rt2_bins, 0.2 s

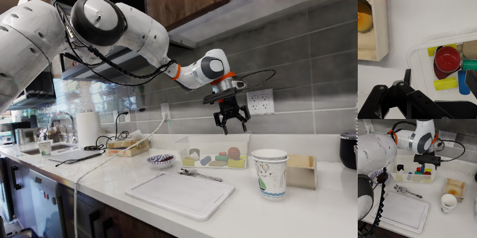R 732 -233 151, 6 -16 -98, 0 99 -16, 76. Camera 11 -502 268, 79 61 -5, 61 -79 -11

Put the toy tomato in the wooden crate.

0 131 140 127 125 129 129 32
